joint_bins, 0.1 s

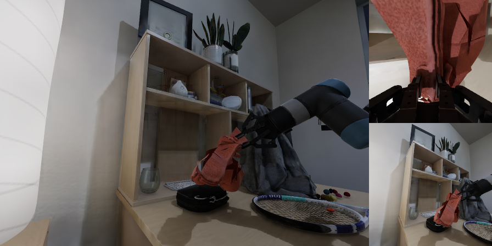R joints -202 -65 111 -189 -60 70, 730 -12 259, 83 21 -52, -50 -12 -86, 21. Camera 581 506 239, 60 -79 15, -80 -60 3

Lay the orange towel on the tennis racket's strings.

128 126 129 128 125 130 0
